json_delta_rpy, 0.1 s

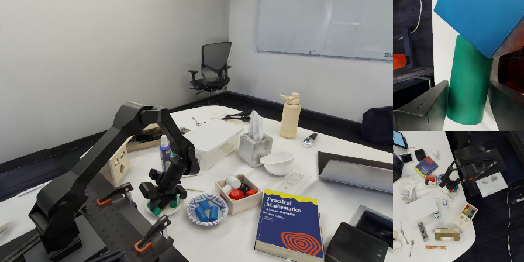R 297 77 36, -51 20 -83, 84 -9 -54, 28. Camera -28 -481 644, 63 64 -44, 70 -71 -3

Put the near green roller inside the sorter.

{"arm": {"position": {"x": -0.5, "y": 0.1, "z": 9.4}, "grip": 0.28}}
